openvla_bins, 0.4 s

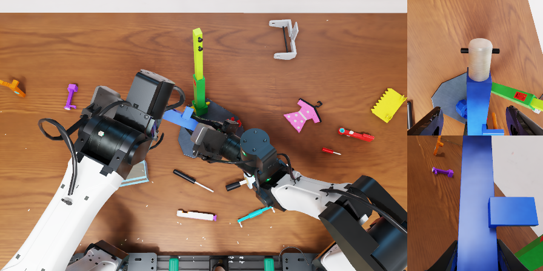R -24 -26 797, -79 -48 38, 43 -88 -21, 26. L -120 -48 702, -8 -27 96, 42 -88 -22, 48. Camera 909, 0 -33 -94

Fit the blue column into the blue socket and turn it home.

125 127 129 129 127 126 0 128 128 128 128 128 128 133
